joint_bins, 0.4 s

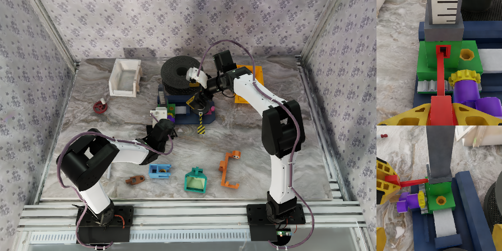R joints 22 118 97 -35 -44 -46, 426 -9 165, 12 80 -59, 99 -15 1, 80. L joints -44 99 37 26 -35 -24, 360 110 67, 88 -1 -48, 0 -100 1, 12. Camera -161 -6 947, 49 1 -87, -1 -100 -1

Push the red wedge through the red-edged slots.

128 128 128 128 128 128 220 131 132 132 130 130 131 0
